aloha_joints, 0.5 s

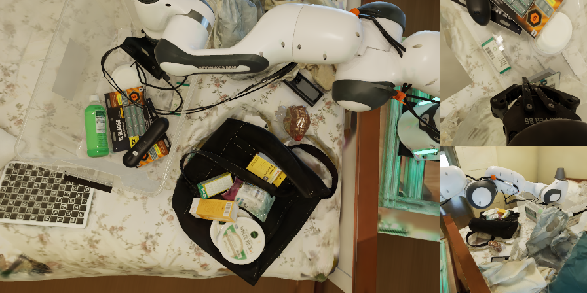R joints -5 78 -7 -36 11 112 112, 796 -97 75, 1 6 -100, 84 -54 -2, 0. Camera 582 269 1038, 2 -13 -99, -99 -16 0
[-0.093, 1.361, -0.121, -0.634, 0.194, 1.962, 1.956, 0.00]

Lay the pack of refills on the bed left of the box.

[-0.084, 1.309, -0.225, -0.682, 0.166, 1.926, 1.942, 0.00]
